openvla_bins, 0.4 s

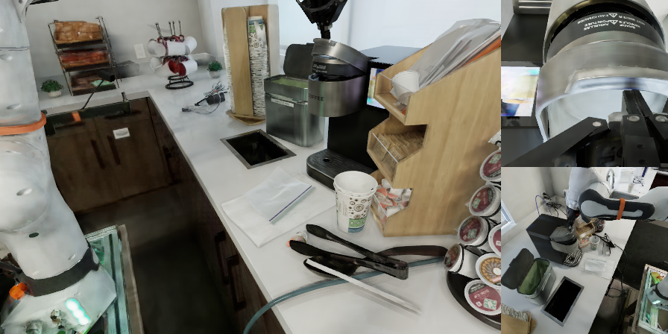R 184 -320 707, 30 73 62, -54 -40 74, 0. Camera 479, -8 -87 -49

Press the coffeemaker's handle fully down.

121 144 131 128 129 127 1
